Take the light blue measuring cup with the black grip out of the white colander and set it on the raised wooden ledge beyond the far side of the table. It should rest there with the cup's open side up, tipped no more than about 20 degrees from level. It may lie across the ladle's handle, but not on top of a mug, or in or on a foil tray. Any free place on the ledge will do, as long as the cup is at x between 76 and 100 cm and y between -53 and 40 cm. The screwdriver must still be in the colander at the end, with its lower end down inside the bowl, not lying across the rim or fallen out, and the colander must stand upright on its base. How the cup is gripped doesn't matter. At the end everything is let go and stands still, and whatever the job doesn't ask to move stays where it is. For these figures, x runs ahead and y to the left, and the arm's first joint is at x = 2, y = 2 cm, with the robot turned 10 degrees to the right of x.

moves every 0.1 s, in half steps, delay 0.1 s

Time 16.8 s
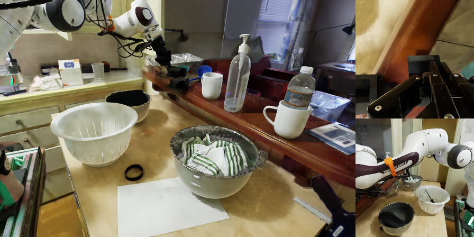C526 R496566520546589495542484589010e410501416

R517536495
R519530497
R517528498
R517526498
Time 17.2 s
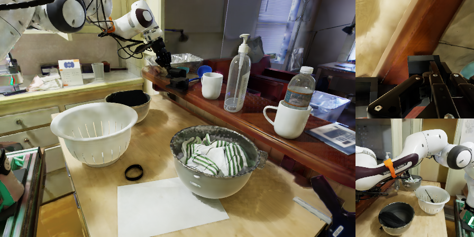C526 R496567520546589494542484589010e411502417

R517526498
R514524498
R511518501
R507508502
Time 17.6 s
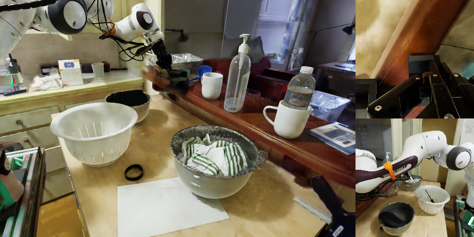C526 R498571519547588493541485590010e411503417

R504500502
R503496500
R501496499
hold
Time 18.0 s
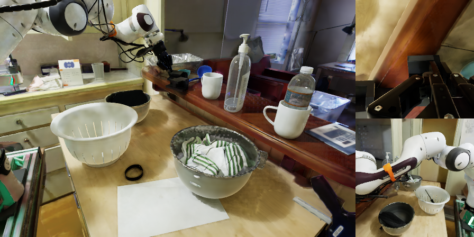C526 R498571520548588493541485590010e411504418

hold
hold
hold
hold
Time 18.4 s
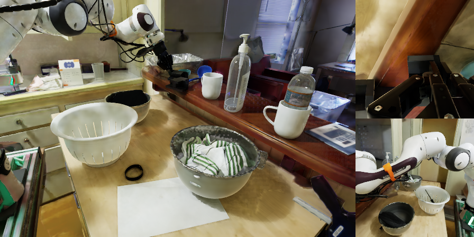C526 R499571519548588493541485590010e411504418

hold
R497500500500500503528
R494498500500500503528
R494496500500500503527
R494498500499500501518
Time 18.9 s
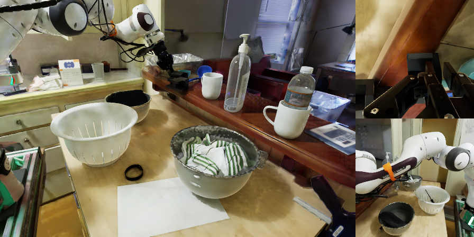C526 R499570520548588493541484590030e411503417

R483478499499500501514
R470458500499500501505
R452426492497500503526
R436402482497502503521
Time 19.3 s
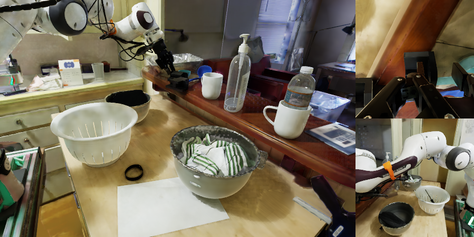C526 R497566521548588495541483590047e410502417

R428390473496502501540
R424392466494500503532
R441430464494500503523
R459468467494500503514
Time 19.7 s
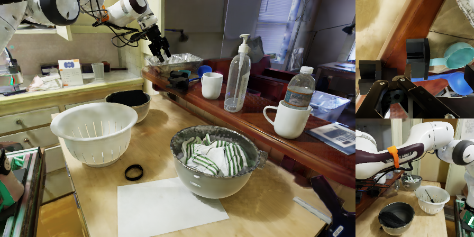C526 R490551521549587495541482590078e407496415

R476498470493502504505
R484512476493502504500
R487514479496502504500
R488510484
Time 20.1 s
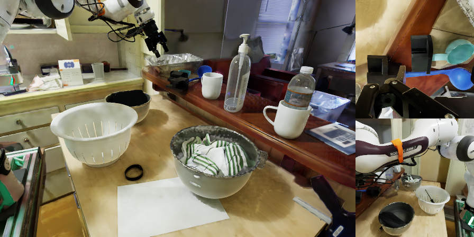C526 R488548519548587495541483590088e405492413

R489504485
R491498490
R493496493
R493496495
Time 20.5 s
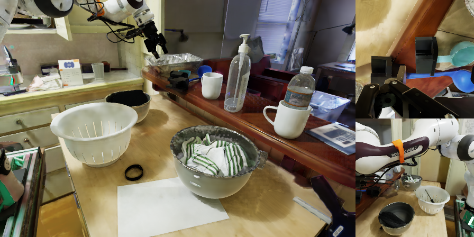C526 R487549517548588493541485590088e405491412

R496500498
hold
hold
hold
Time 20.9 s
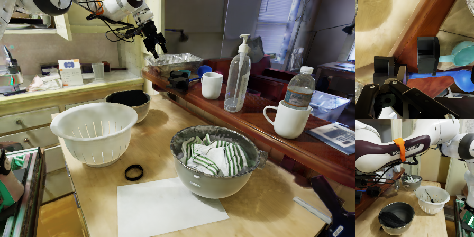C526 R486549516547588493541485590088e404490412

R501500504
R501500504
R501500504
R503500503
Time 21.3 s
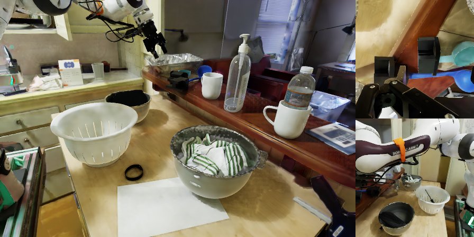C526 R486549516547588493542485590088e404490412

R503500503
R503500503
R501500504
R501500504
R501500504
R501500504
R501500504
R503500503
R503502503
R503502503
R503502503
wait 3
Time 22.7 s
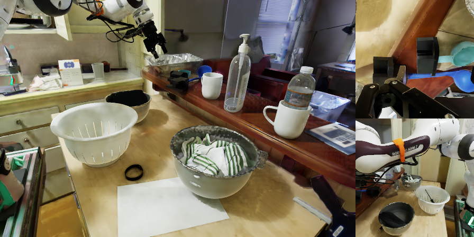C526 R486549517547588493542485590088e404491412

done
